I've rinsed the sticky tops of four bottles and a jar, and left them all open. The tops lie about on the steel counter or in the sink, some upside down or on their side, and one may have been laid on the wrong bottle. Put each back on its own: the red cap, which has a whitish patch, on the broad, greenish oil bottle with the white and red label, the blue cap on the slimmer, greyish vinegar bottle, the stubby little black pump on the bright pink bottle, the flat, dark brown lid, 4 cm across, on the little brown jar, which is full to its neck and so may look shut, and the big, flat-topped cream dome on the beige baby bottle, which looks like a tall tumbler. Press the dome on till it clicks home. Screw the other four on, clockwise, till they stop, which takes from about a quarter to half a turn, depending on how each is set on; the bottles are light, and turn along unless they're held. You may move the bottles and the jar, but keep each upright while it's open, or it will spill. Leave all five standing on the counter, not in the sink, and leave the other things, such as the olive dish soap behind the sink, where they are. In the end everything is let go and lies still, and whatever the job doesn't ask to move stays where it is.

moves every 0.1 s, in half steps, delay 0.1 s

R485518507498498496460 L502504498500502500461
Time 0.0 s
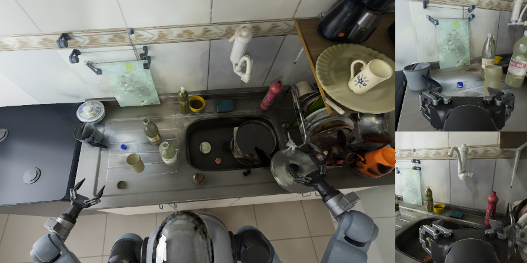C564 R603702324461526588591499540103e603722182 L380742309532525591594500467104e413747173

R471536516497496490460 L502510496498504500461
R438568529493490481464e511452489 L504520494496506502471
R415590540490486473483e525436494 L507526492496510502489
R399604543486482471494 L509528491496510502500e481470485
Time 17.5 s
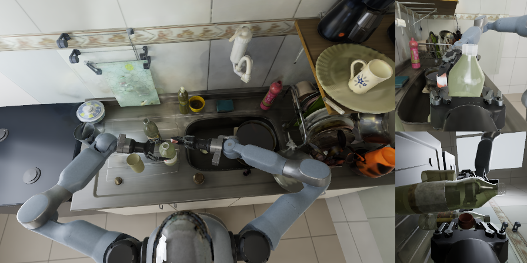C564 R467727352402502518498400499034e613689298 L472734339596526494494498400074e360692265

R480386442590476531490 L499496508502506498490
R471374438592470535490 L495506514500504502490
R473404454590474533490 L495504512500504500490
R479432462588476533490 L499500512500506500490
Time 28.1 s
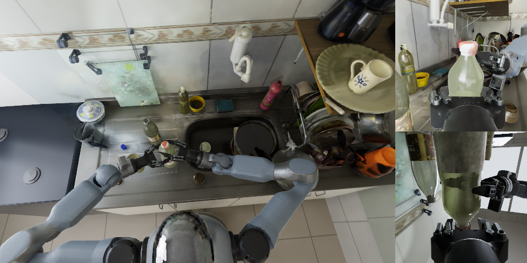C564 R457709339407466517483498401054e608700302 L470734343585525547549498413074e355692235

R502488506e502508496 L491500509
R504488506 L493500508
R504490506 L493500508
R504490506 L494500506
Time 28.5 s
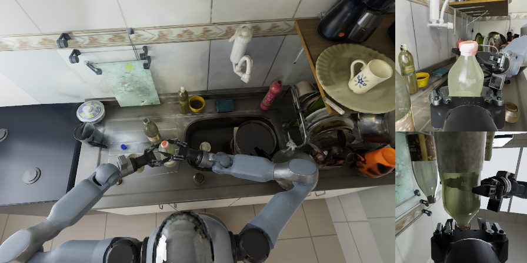C564 R457709339407466517483498401054e608700302 L470734344585526547549498413074e355692235

R502490506 L496500504
R502494504
R502496504
hold
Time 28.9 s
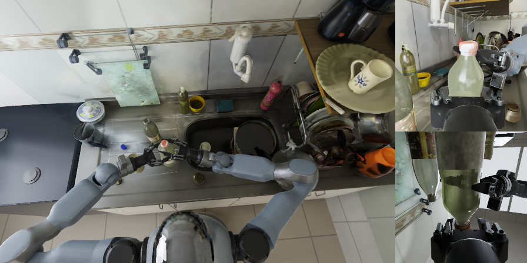C564 R457708340407466516483498401054e609700302 L470734344584526547549499413074e355692235

hold
hold
hold
R500500500500500500468
R500500500500500500468
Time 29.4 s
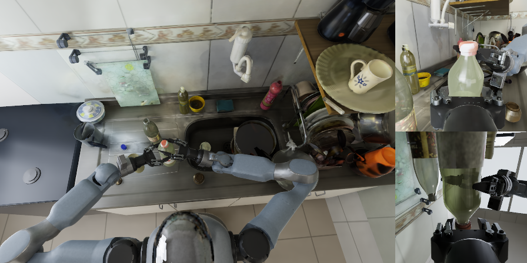C564 R457708340408466517482498402045e609700302 L469734344584526547549499413074e355692235

R498500498500498500478
R497500490500496500488
R497500490502498500488
R497500492502498500488
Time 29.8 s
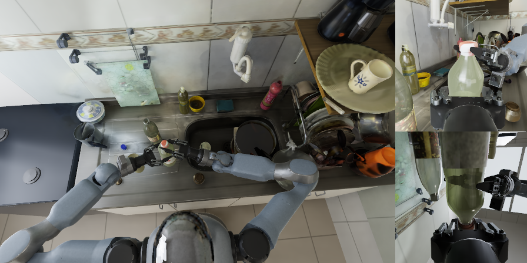C564 R457708341408466518482499402035e609700302 L469734344584526547549499413074e355692235

R497500492
R497500492
R498500494
R498500494
R498504494
R498508494
R498508494
R498506494
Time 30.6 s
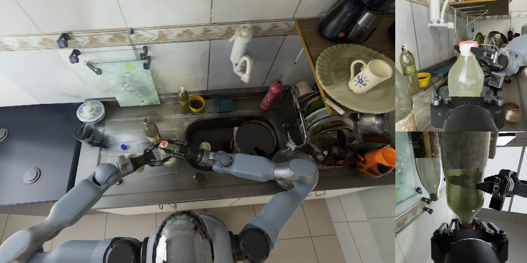C564 R457708341408465517482499402035e609700302 L470734344584526547549499413074e355692235

R498506494
R498506494
R498506494
R498506494
R498506494
R498506494
R498506494
R498506494
R498506494
R498506494
R498506494
R498506494 L498498504500488500490
R498506496 L496498506500478500490
R498506496 L492498505500462498490
R498506496 L490500505500450498490
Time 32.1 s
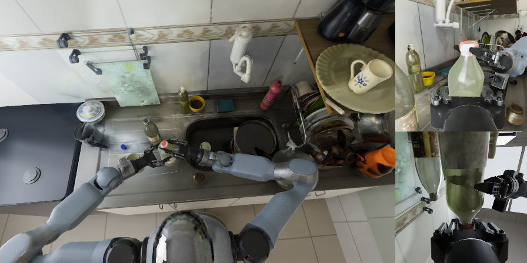C564 R457708341408465517482499402036e608700302 L469734345576526559561500421074e355692232

R498508494 L488500503500448498490
R498506494 L488500501498452498490
R498506496 L492500499498466498490
R500506496 L494500500498478498490
